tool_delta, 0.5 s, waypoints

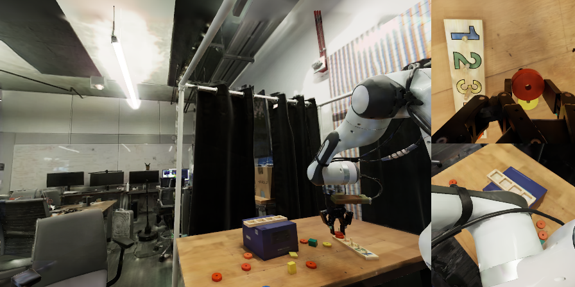R 530 310 824, -2 100 3, -100 -2 4, 37. Camera 395, 1 -14 99, 100 4 0

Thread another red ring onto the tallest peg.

R393428493502503500463
